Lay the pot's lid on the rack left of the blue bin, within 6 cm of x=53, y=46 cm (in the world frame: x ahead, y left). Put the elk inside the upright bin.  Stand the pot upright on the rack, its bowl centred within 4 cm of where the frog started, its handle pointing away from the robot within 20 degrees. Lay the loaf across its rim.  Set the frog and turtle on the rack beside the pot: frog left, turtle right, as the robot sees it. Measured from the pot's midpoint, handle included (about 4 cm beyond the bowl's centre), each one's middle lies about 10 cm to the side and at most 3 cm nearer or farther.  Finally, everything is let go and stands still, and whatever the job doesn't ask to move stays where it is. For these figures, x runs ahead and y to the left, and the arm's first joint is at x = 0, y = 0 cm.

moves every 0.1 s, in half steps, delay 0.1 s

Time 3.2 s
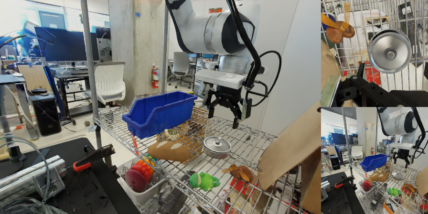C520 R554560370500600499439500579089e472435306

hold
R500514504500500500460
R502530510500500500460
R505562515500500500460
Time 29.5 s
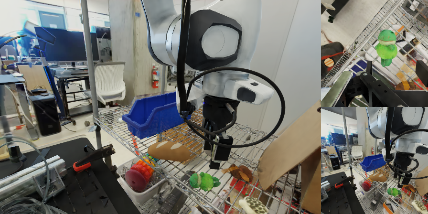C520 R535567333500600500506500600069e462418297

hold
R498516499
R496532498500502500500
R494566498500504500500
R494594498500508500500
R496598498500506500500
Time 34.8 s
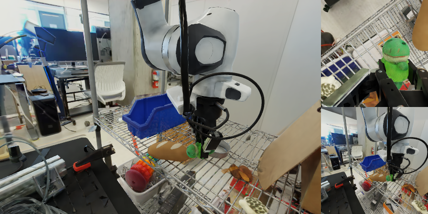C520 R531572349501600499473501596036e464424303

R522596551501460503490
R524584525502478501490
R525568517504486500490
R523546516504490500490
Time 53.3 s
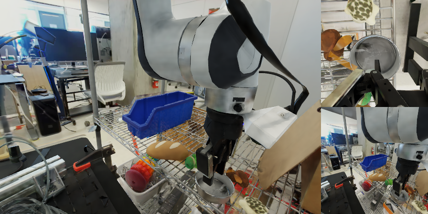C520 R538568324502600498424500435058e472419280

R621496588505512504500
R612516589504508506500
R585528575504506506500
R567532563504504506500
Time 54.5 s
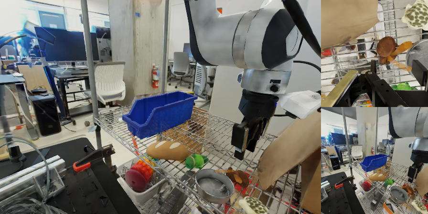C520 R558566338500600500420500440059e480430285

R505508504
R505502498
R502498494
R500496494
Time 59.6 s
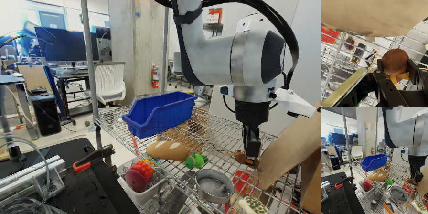C520 R564569340516599496463502407040e481432287

R446418479499502508490
R453446478499502508490
R458466476499500508490
R464476478499500508490
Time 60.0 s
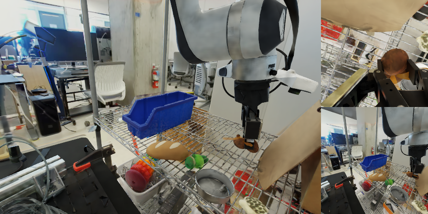C520 R561559340516599496462502407040e476425285

R466478479499500508490
R469478480499502508490
R470476483500502506490
R476476485
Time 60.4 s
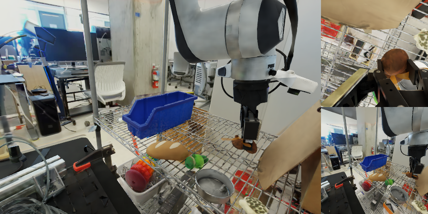C520 R559559339514599495462501407040e475424285

R483480489
R488486493
R494496498
hold
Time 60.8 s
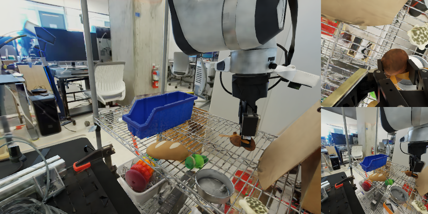C520 R557555337513599495462500408040e473421283

R504506502
R506506502
R507504503
R507504503
R507504503
R507504505
R507504505
R507504505
R507504505
R507502505
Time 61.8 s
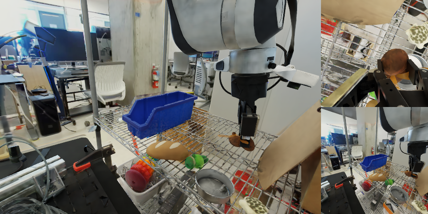C520 R556555337513599495462500408040e473421283

R505502504
R504500502
hold
hold
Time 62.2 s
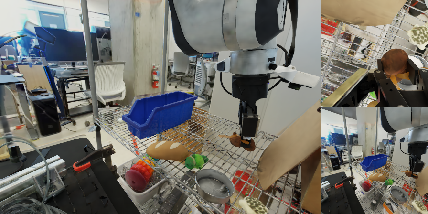C520 R557556337513599495462500408040e473421284

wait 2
R488490512
R479482524
R451458553500502500490
R429436576
R402418598497512501490
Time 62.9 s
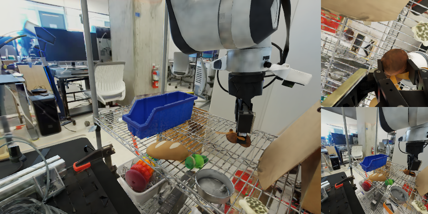C520 R554553344513599497463502407040e471420285

R386410606495516502490
R374426612493520501490
R374444614494522500490
R375468615494524500490
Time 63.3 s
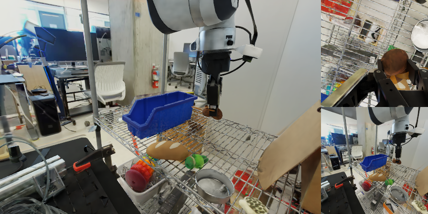C520 R539544362512599496459501409040e464417290

R381484617496526500490
R387492619496526500490
R391496623496526500490
R393500629496526500490
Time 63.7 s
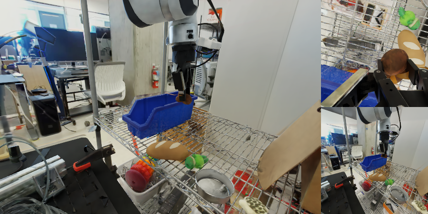C520 R518540384511599494450500413040e458417299

R396502634496524500490
R402510628496524500490
R410516625496524500490
R436548595496522500490
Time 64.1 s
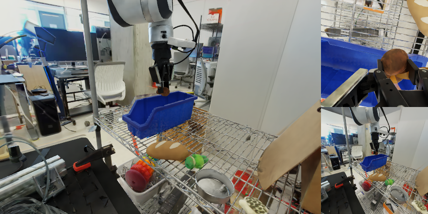C520 R500541404510599492443499418040e456422308

R459580567496522500490
R492624529494522500490
R516656503494520498490
R529662493496516494490
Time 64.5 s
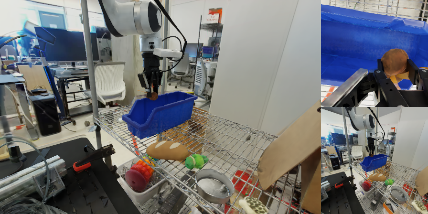C520 R493552411506599490438496422040e456430316

R532658492499512493490
R528624496499510491490
R521594502499506491490
R519560506500504489490
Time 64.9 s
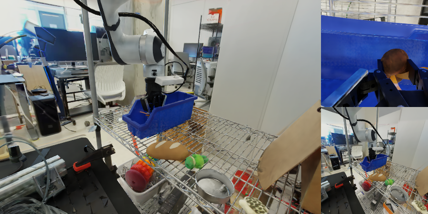C520 R495576408504599489434494425040e461442322

R516538509500504489490
R514518508500504489490
R515506506499504491490
R513500505499502491520
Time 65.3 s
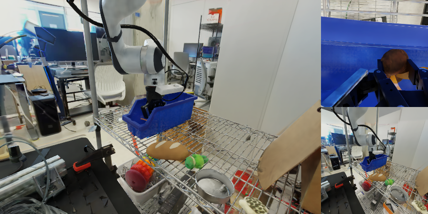C520 R496582408504599489433495426040e462447324

R514500504499502491520
R512500503498502490520
R511502500498502490512
R506502500499502493500
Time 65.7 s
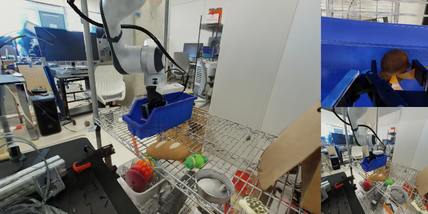C520 R497582409506599489433496426060e462447324

R504502500
hold
hold
hold
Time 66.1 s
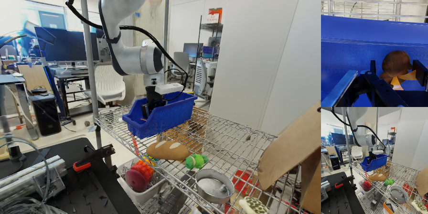C520 R497582409508599489433497426060e461447325

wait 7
R497480503
R496460505
R490412509501514498530
R483368510503526499530
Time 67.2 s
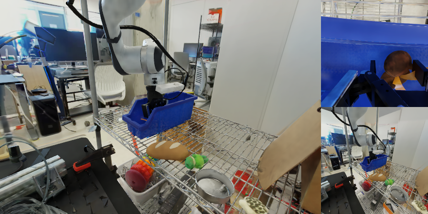C520 R498580410509599490432499427063e461445324

R478336506505562498526
R470324498507594499516
R472338469509614499507
R477360440509622499500
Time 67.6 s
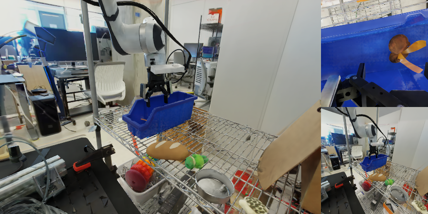C520 R498557416509599493409505459089e457435320

R493406393508628501500
R504444358508634501500
R508472336508636501500
R509488330510638502500
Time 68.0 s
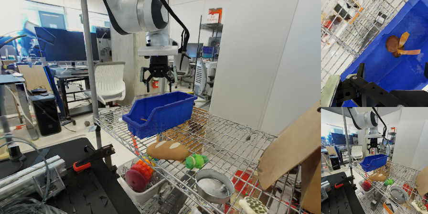C520 R501546406507600494402508517089e452424314

R506496333512638503500
R502500336512640503500
R498520345511640505500
R497542353510638507500
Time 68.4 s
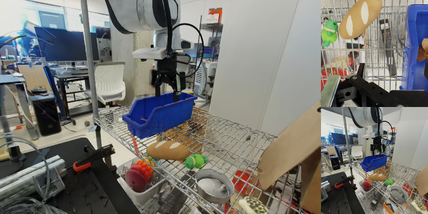C520 R508548382504600496445506583089e449416305

R492566375510616507500
R490582391508592506500
R487572418505560504500
R486560440502536505500
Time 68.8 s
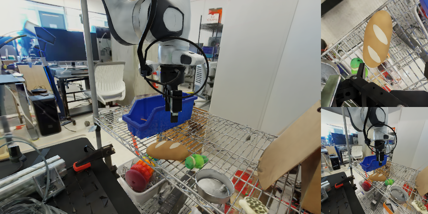C520 R510559366502600499492501600089e450414302

R487536464502518505500
R487516479502510505500
R488504486502508505500
R487498490502506505500
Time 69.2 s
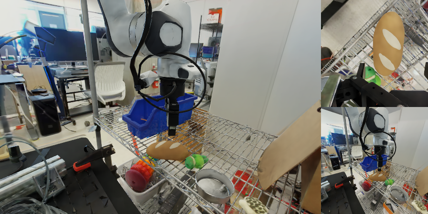C520 R510564362502600499498501600089e451416304

R487498490502504505500
R487498490502504505500
R488498488
R489496491
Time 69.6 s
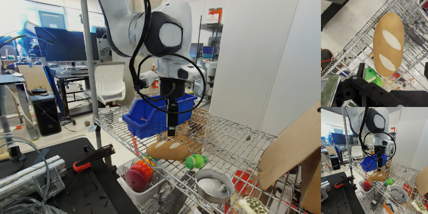C520 R510564362501600499501501600089e451416303

R492494494
R493492497
R496492498
R498496499
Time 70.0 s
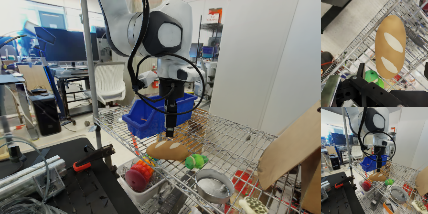C520 R509563361500600500501500600089e451415303

hold
hold
hold
hold
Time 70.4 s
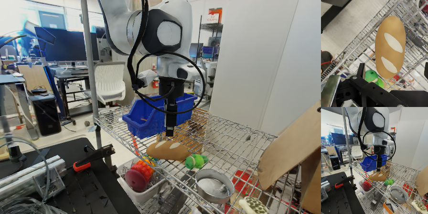C520 R509563361500600500500500600089e451415302

R499520502
R500538504500502500500
R501576507500506500500
R504608510501508498500
R508618512499506497500
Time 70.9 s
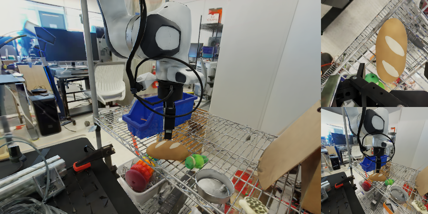C520 R507568361499600500502500600089e453418305

R512614514
R515590517
R517568520
R517542520
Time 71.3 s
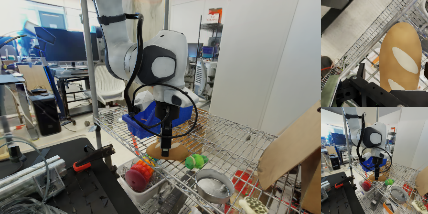C520 R506581360499600499502501600089e457424310

R516526518
R515516517503504499460
R513512514503504499460
R513512514501502498460
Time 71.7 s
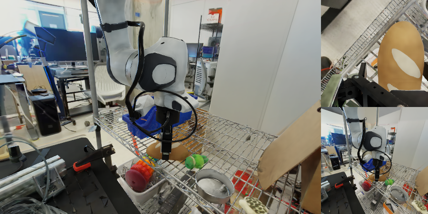C520 R507584361499600499503501600075e458427312

R512512512501502498460
R511514511501502498460
R506512507501502498460
R505510504501502498460
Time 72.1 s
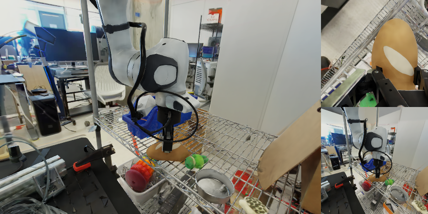C520 R508584362499600500503500600041e459428312

R501508503501502498460
R499506502500502500460
R500504500498502499460
hold
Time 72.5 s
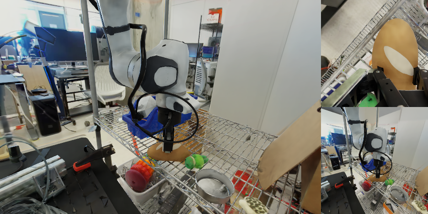C520 R509585362500600500504500600041e459428313

R498504499
R498504499
R498504499
R498492499
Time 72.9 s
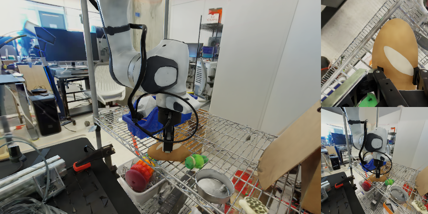C520 R509585362500600500505500600041e459428313

R498480499
R498454499
R497428497
R493408495
R491394490
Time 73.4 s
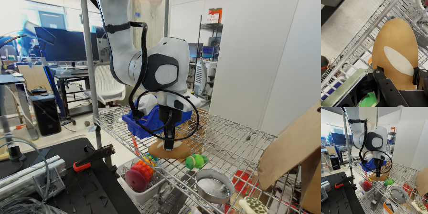C520 R510581364500600501505499600041e458426312

R489400485
R485414479
R483438473
R482456471
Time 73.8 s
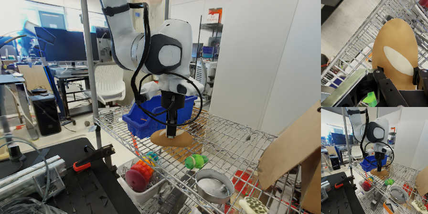C520 R511572366500600502505498600041e455422309

R482468471
R483472473
R483472473
R484470476
